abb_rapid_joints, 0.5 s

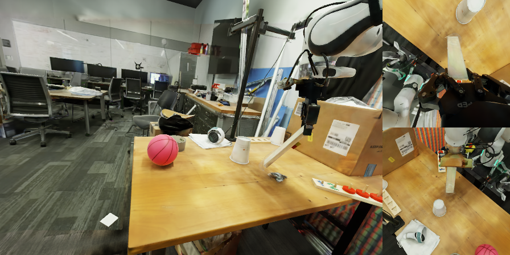R joints -21 -14 23 -126 -3 108 136, 462 -3 215, -9 -12 -99, 72 -69 2, 53. Camera 91 535 330, 91 -30 -29, -28 -95 13
MoveAbsJ [-20.7,-13.5,22.6,-126.0,-3.2,108.3,135.9], vmax, fine, tool0;
g_MoveTo 52.6;

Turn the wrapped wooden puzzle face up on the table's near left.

MoveAbsJ [-13.7,-1.9,34.8,-114.0,-19.8,89.0,145.3], vmax, fine, tool0;
g_MoveTo 12.6;
